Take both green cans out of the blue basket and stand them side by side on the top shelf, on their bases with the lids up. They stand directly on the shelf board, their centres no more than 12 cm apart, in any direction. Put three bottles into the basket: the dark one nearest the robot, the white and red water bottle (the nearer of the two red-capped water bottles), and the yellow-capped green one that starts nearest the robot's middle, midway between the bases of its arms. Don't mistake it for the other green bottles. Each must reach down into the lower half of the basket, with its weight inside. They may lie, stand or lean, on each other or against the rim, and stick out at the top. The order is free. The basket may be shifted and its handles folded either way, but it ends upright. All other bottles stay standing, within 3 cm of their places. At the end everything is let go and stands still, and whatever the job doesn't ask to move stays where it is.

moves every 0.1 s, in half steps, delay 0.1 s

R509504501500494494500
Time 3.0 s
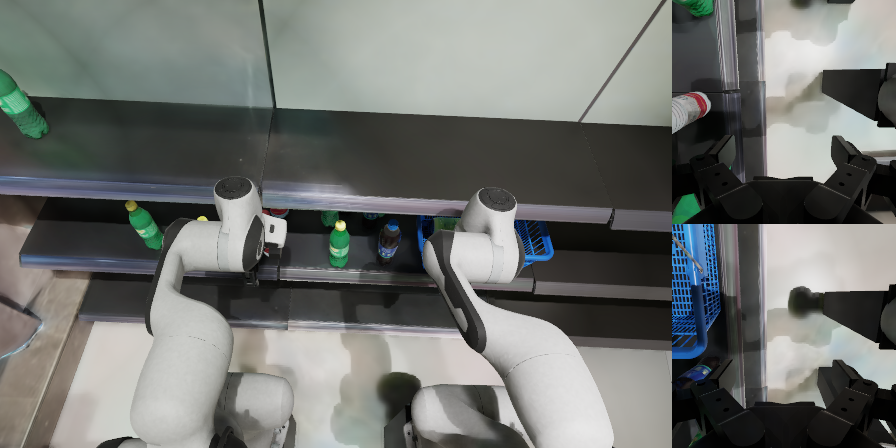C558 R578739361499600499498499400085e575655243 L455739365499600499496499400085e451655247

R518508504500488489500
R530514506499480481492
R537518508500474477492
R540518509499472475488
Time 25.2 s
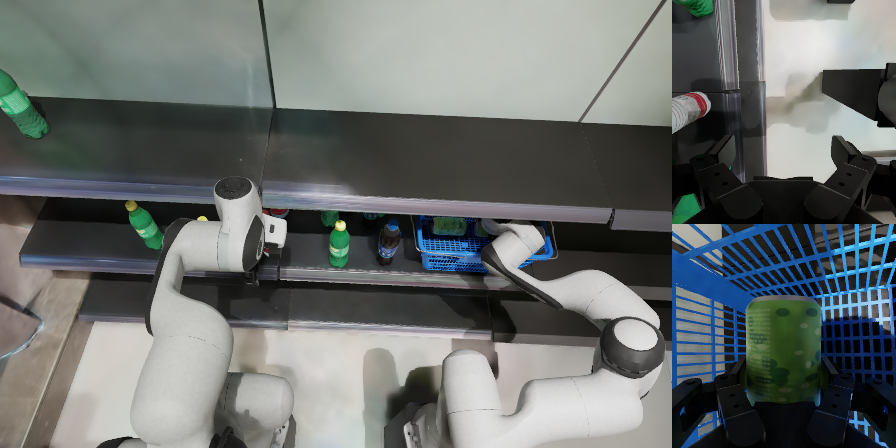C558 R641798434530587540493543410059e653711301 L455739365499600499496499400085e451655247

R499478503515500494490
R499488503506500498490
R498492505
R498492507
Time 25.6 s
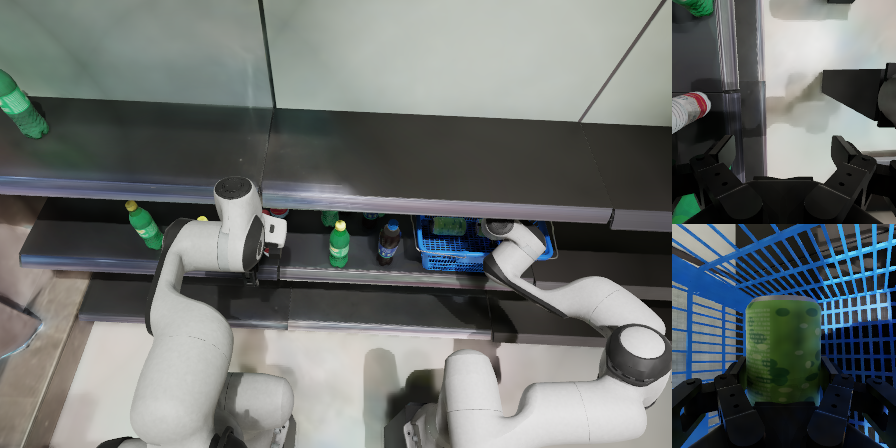C558 R641796433533583546494550414059e653710297 L455739365499600499496499400085e451655247

R498492507
R498492507
R498494505
hold
hold
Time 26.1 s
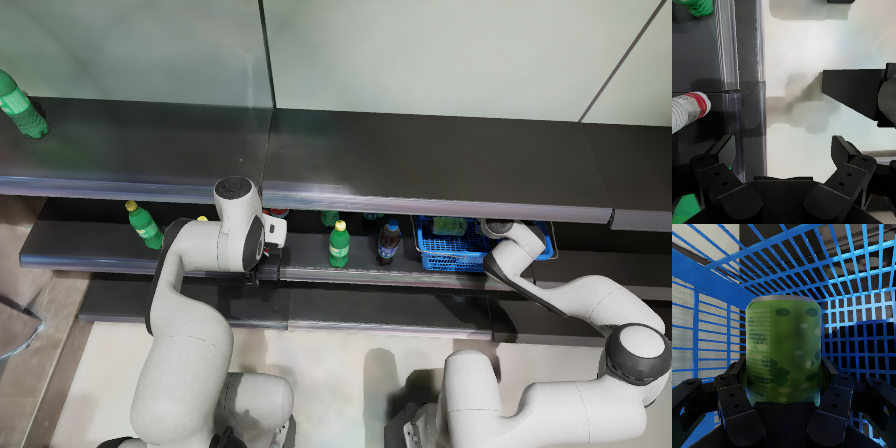C558 R640795434533582546495551414059e653709297 L455739365499600499496499400085e451655247

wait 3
R501488502511500500490
R501476504522500501490
R503460501532500501490
R504454499535500502490
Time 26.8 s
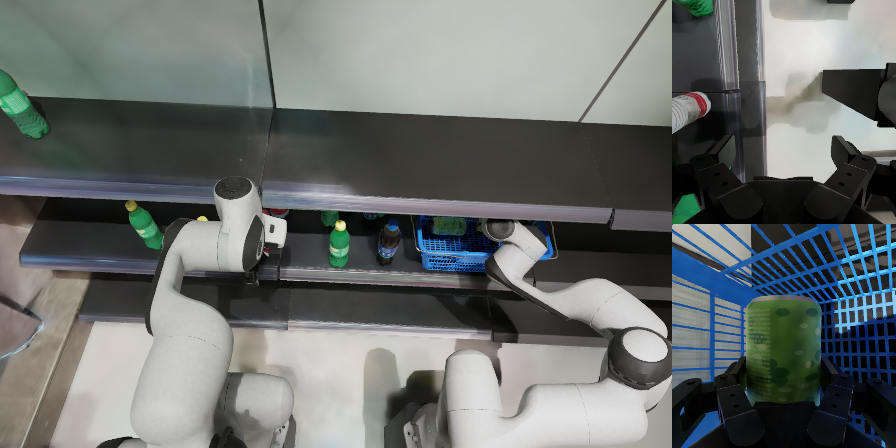C558 R641791435533577554494559420059e654710294 L455739365499600499496499400085e451655247

R503434497538500505490
R504424494540500509490
R508406480538502511490
R510398469535502513490
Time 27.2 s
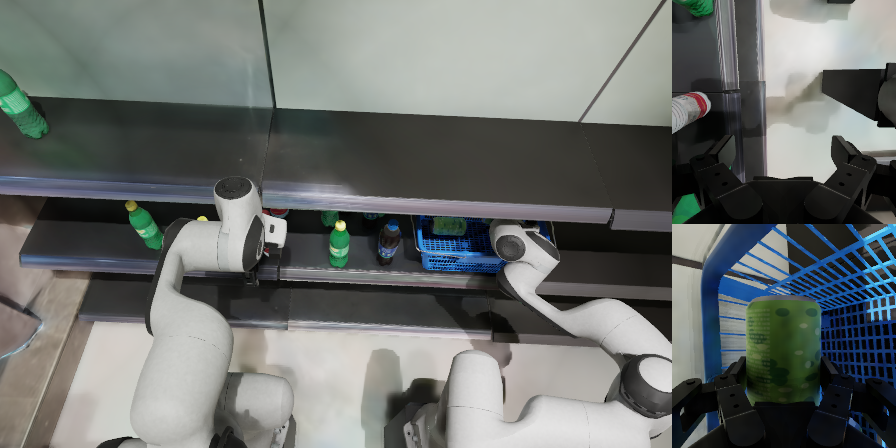C558 R642777435530561573490578439059e656713282 L455739365499600499496499400085e451655247

R510402452529502515490
R508410442527502516490
R507434433520500514490
R506448434517500511490
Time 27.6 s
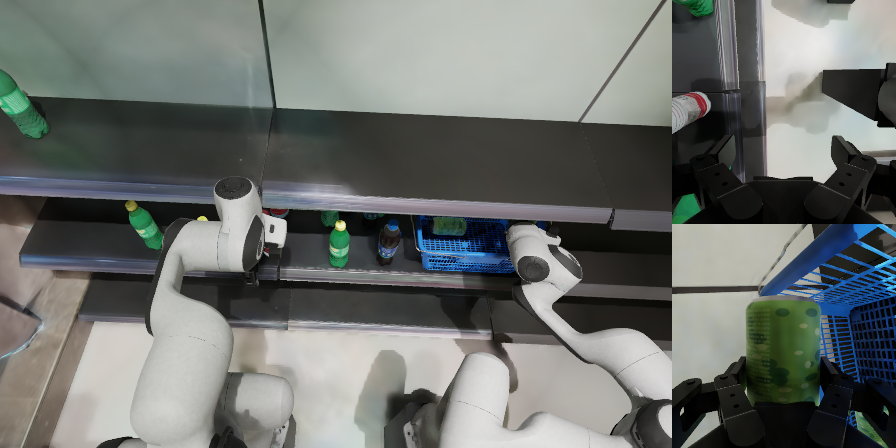C558 R645758425526548584480588456059e655716264 L455739365499600499496499400085e451655247

R505460438514500510490
R502462442514500510490e475496432
R502466442514500510490e471492434
R505466438512500509490
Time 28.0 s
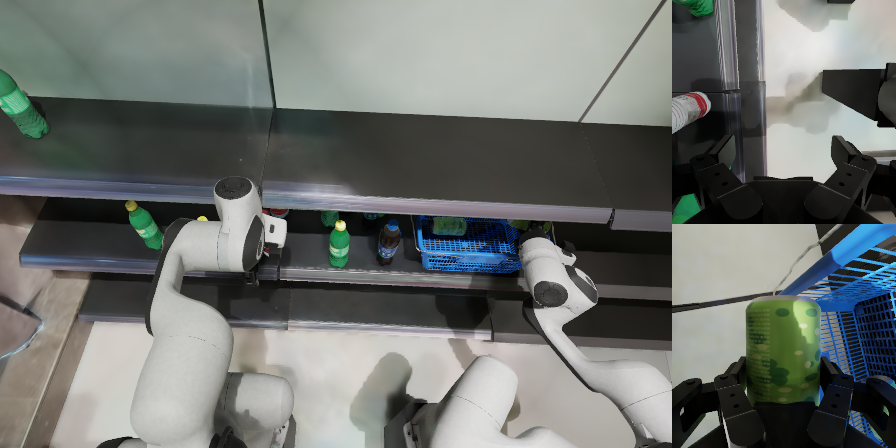C558 R646749412523541589473590466059e650718247 L455739365499600499496499400085e451655247

R504464437512500509490
R502466435514500508490
R501466438514500508490
R501466440514502508490
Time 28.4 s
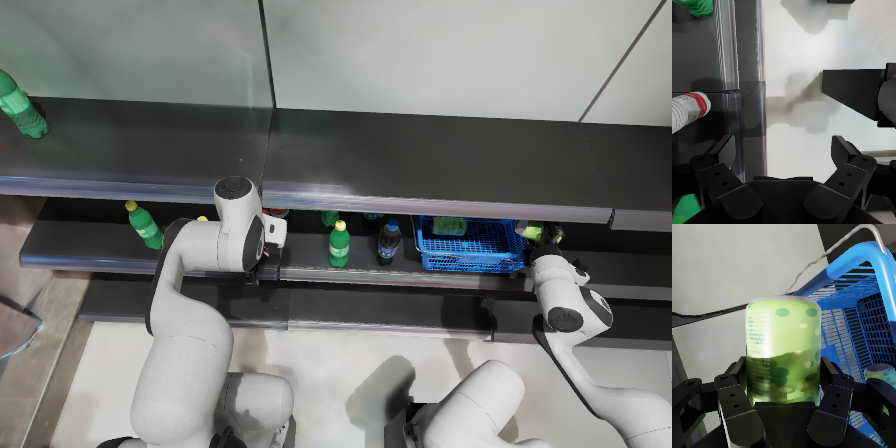C558 R647742399521534592468591474059e643717234 L455739365499600499496499400085e451655247

R502466442512502509490
R501462440514502510490e450492446
R501460440514502510490e446490447
R503448433517502511490
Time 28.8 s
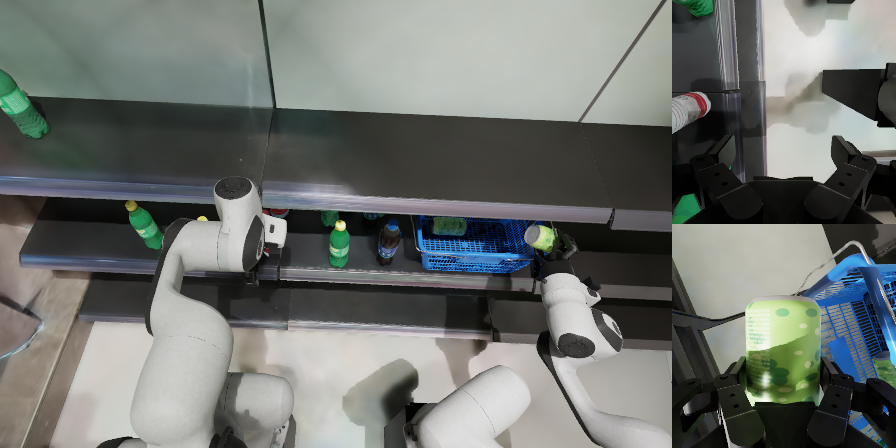C558 R648736387521526594462591483059e633719222 L455739365499600499496499400085e451655247

R501436427517504513490
R499420434520504514490
R501412444521506516490
R495396474520504520490
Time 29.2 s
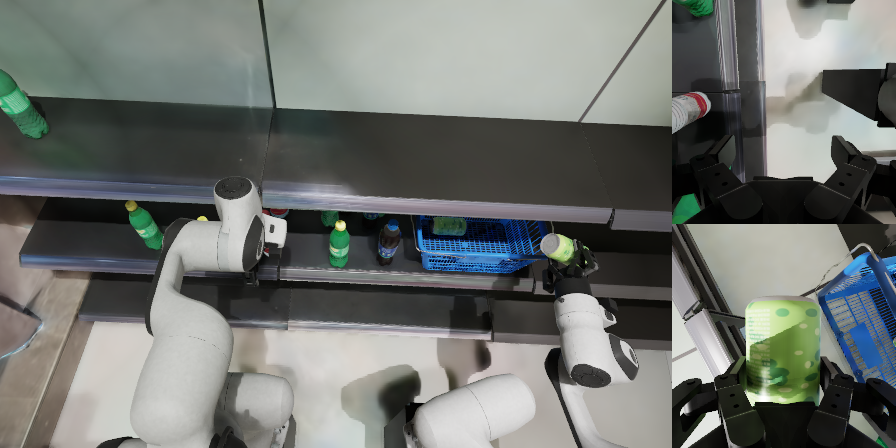C558 R649722373522516596453588496059e620717211 L455739365499600499496499400085e451655247

R495388493518504521490
R489384517515504524490
R488386530515504529490
R482394549510500533490
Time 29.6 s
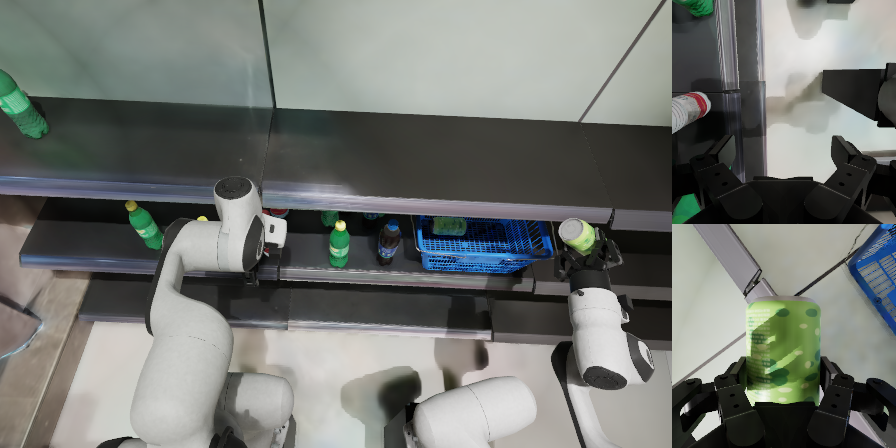C558 R648700372524508597439579508059e618715210 L455739365499600499496499400085e451655247

R478402561509496535490e557456551
R477426564504494535490e552442555
R478442561501492532490
R478466557497490533490
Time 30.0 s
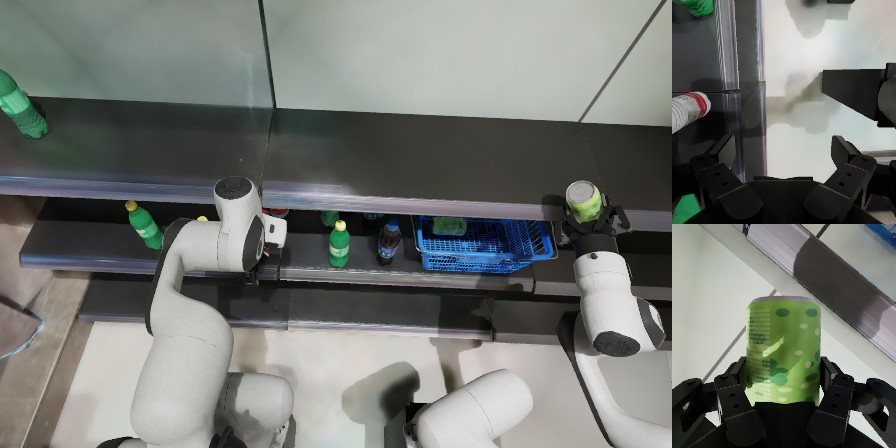C558 R643683384519509598421561510059e628708219 L455739365499600499496499400085e451655247

R476472558498486535490e550486554
R473482561498484535490e551496558
R473488561496482536490
R476500558495484534490
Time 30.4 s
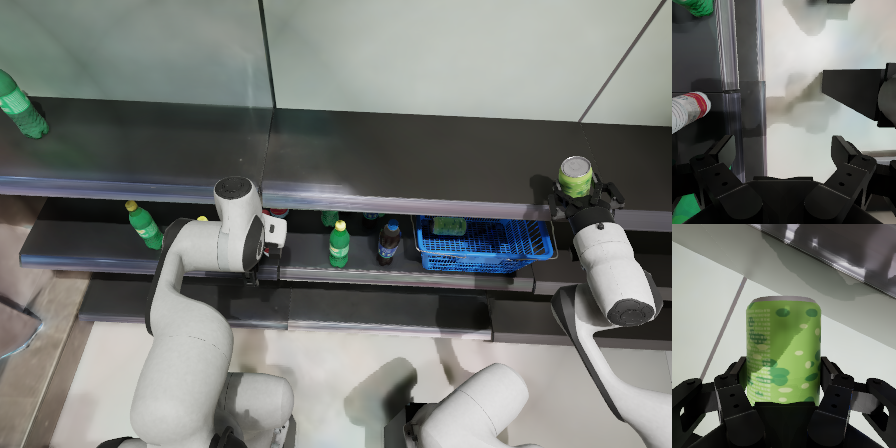C558 R637679395506514599408539500059e636704230 L455739365499600499496499400085e451655247

R477504553495484534490
R477510549497484533490
R480512544500484528490
R491506527502490516490
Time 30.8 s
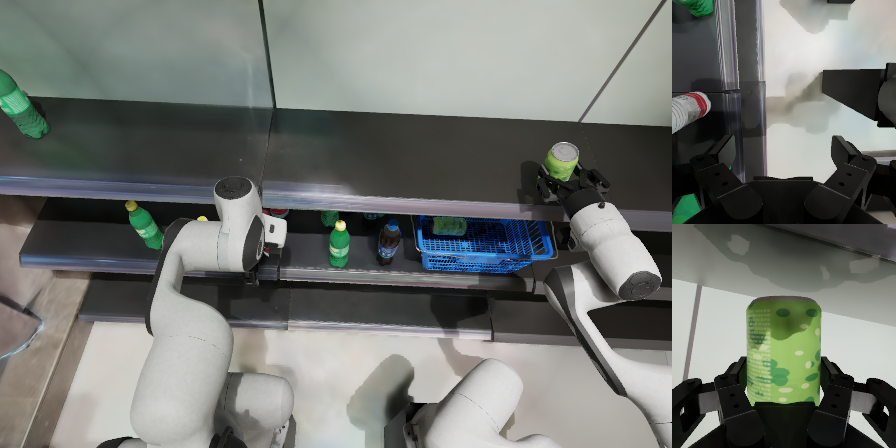C558 R631680406492518598402516489059e644704240 L455739365499600499496499400085e451655247

R492506520500494513490
R493508515499496513490e506492515
R490510519499494513490e506490517
R493510515502494510490
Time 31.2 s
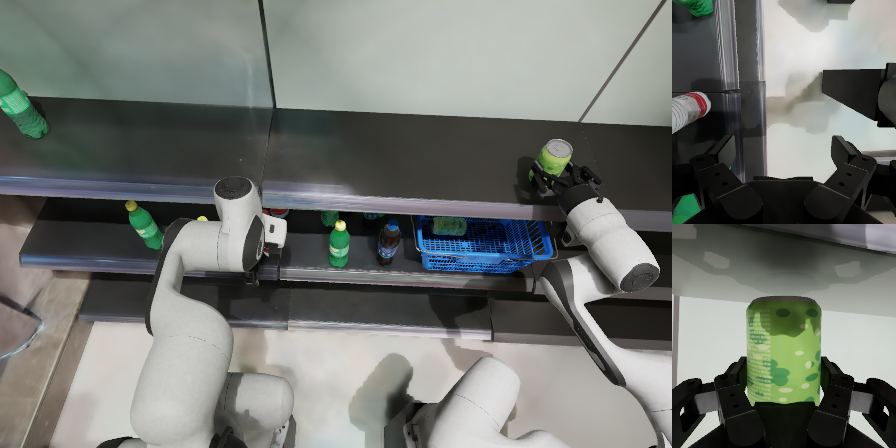C558 R629683410485518597401506484059e647707245 L455739365499600499496499400085e451655247

R497508510502496506490
R500512506500498506490
R498512505500498506490
R498504505
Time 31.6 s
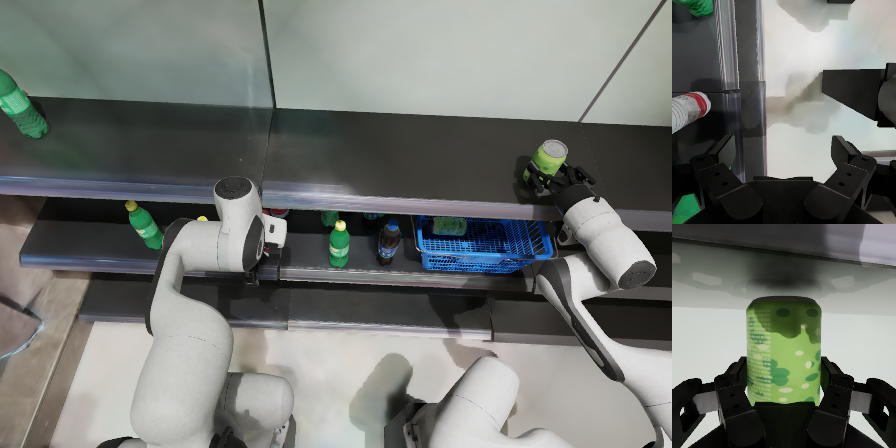C558 R629686412482518597402502482059e648706247 L455739365499600499496499400085e451655247

R499504503e498490501
R500506500e496490500
R502506499501500502525
R500502500501498502525
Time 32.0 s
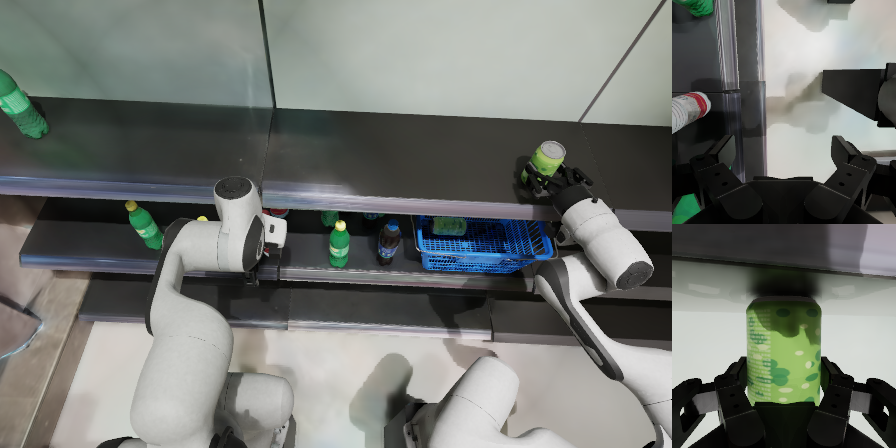C558 R628687412482517597402501481059e648706247 L455739365499600499496499400085e451655247

R500498500501498502525
R500502500501500502519e498496501
R501504502500500500511e497492499
hold
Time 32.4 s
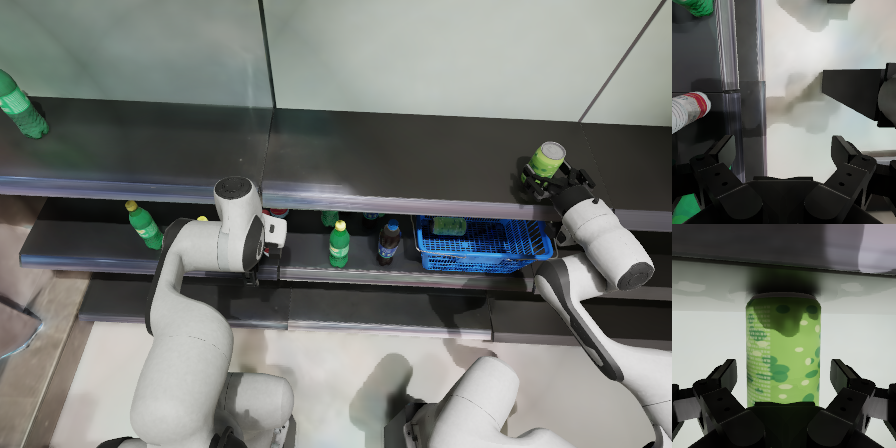C558 R628687412481517597402500481083e648706247 L455739365499600499496499400085e451655247

hold
hold
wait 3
R504496471500502500500
R510490441497504499500
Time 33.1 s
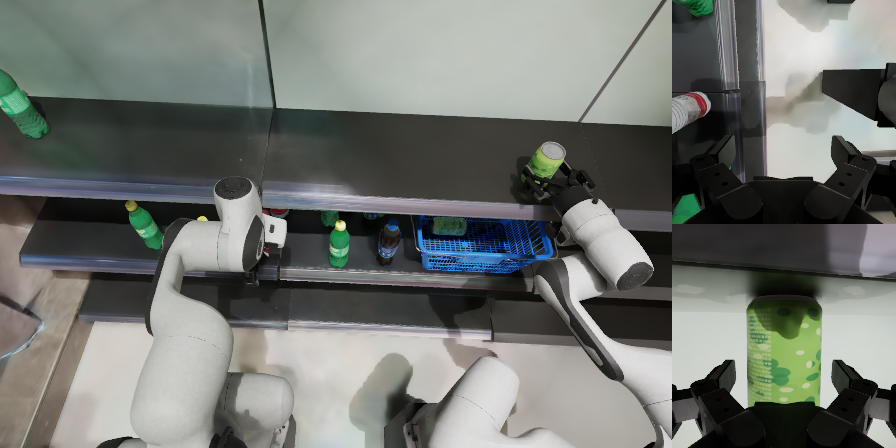C558 R628687412481517597402500481084e647706246 L455739365499600499496499400085e451655247

R513492436497506497500
R519506436491512488500
R520516446487516483500
R523512451486516486500e443460442
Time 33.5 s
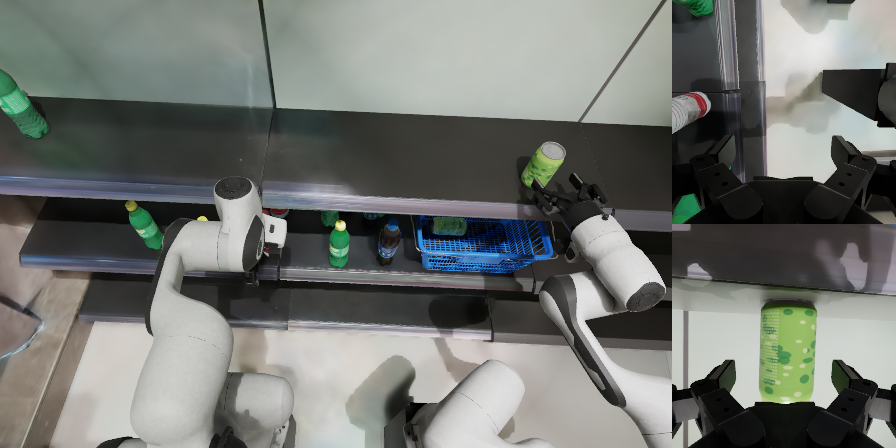C558 R632687400488520597401505486084e641708234 L455739365499600499496499400085e451655247

R527516445488518485500e435462439
R526528450487516481500
R531536446488518479500
R533540445489518481500
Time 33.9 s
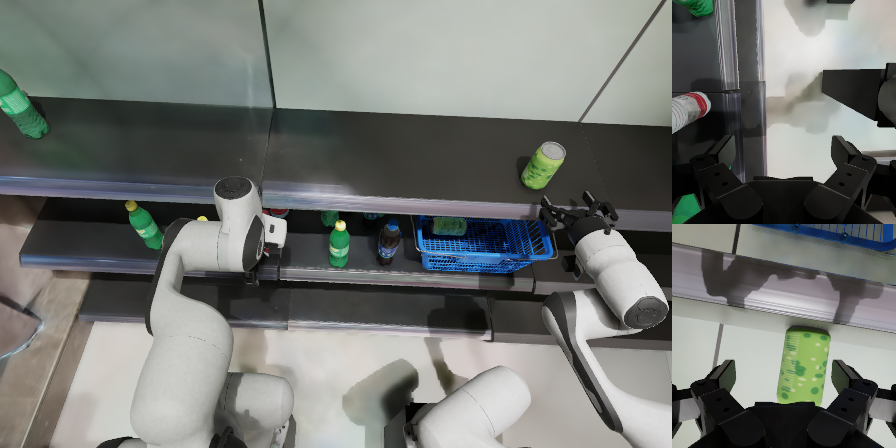C558 R638691389502530595401517497084e629702223 L455739365499600499496499400085e451655247

R530542448491516482500
R526550461491514482494
R527558469491514482494
R527560475493514486495
